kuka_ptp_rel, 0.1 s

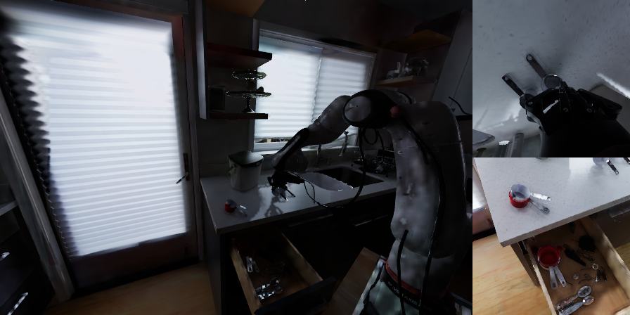R joints -11 18 -2 -125 17 162 7, 624 -142 51, 32 1 -95, 54 82 19, 4. Camera 36 606 525, 77 -58 -27, -60 -80 1

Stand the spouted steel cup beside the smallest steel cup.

PTP_REL {A1 0.05, A2 0.03, A3 -0.05, A4 -0.01, A5 0.07, A6 0.03, A7 -0.04}
GRIP(0.0)
